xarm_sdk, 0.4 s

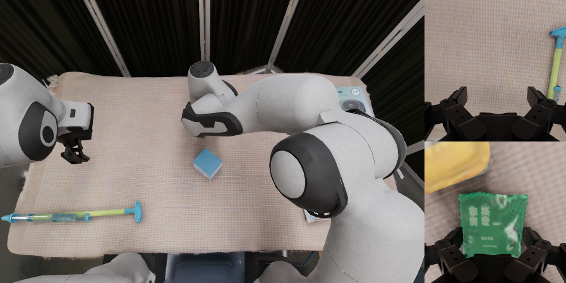R 566 43 7, -1 0 -100, -34 -94 0, 85. L 372 379 200, -1 0 -100, -99 -16 1, 85. Camera 150 -5 853, 37 1 -93, 6 -100 1
right.set_servo_cartesian([566.4, 42.9, 6.9, -179.9, 0.5, -19.7])
right.set_gripper_position(849)
left.set_servo_cartesian([372.0, 379.4, 199.8, 179.6, 0.0, -80.7])
left.set_gripper_position(847)

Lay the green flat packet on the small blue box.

right.set_servo_cartesian([567.1, 43.0, 8.1, -179.9, 0.3, -19.6])
right.set_gripper_position(600)
left.set_servo_cartesian([372.0, 379.4, 199.9, 179.6, 0.0, -80.8])
